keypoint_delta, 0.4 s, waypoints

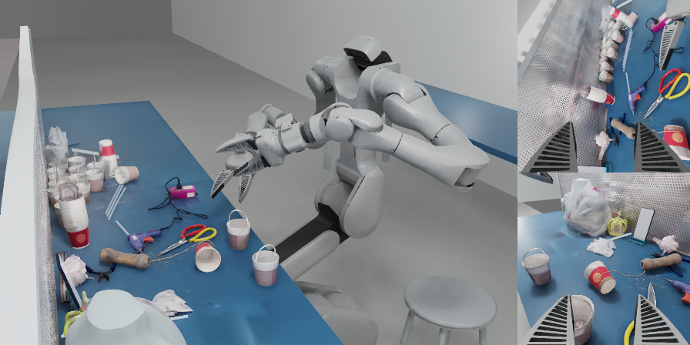R -101 670 1614, -30 47 -83, -94 1 35, 86. L -82 492 1435, -85 42 31, 51 82 26, 84. Base. Camera 818, 0 34 94, 100 0 0

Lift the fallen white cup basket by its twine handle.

R430490627485523509486522534 L500500500503504501498496499 B500500500
